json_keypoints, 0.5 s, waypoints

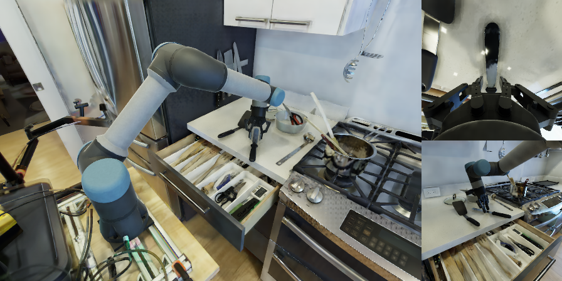R 710 -6 29, -32 -20 -93, 53 -85 0, 42. Camera -62 -504 641, 55 60 -58, 72 -69 -3
{"arm": {"points": [747.9, 17.8, 140.6, 693.3, 20.3, 29.4, 726.0, -32.0, 29.3]}}

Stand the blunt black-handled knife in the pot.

{"arm": {"points": [748.2, 17.8, 137.1, 693.5, 20.5, 25.9, 726.2, -31.9, 25.7]}}
